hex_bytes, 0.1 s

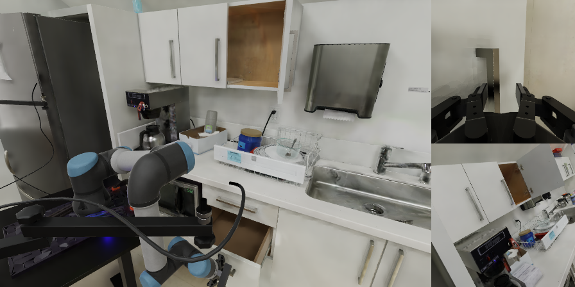R 23 938 744, 30 79 53, -39 61 -69, 40. Camera 657, 0 37 93, 100 0 0

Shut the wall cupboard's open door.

7FF7F97E5800800800871
